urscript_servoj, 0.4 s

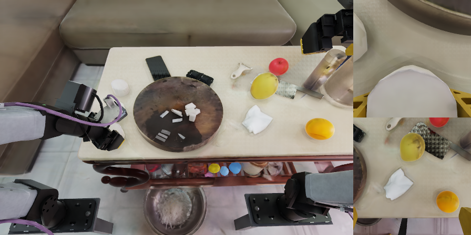R joints -13 77 97 -83 -7 -11, 275 -358 305, 47 1 -88, -1 -100 -1, 93. L joints -20 74 27 -18 11 22, 234 192 23, 34 -33 -88, -70 -71 0, 58. Camera -77 -4 549, 58 -2 -82, -3 -100 1
servoj([-0.2354, 1.3420, 1.6972, -1.4444, -0.1162, -0.1960]) # right
rq_move(0) # right
servoj([-0.3444, 1.2836, 0.4734, -0.3103, 0.1944, 0.3880]) # left
rq_move(95) # left

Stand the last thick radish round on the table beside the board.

servoj([-0.3461, 1.2892, 0.4649, -0.2920, 0.1973, 0.3946]) # left
rq_move(206) # left
